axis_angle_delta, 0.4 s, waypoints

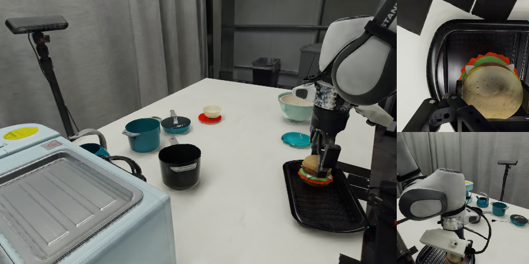R 345 -113 59, 0 1 -100, -41 91 0, 65. Camera 294 501 445, 49 -74 -45, -84 -54 -3

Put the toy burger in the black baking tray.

position: -0.3 0.2 -1.2; rotation: -0.67 0.71 -0.24 0.6; gripper: 3.2
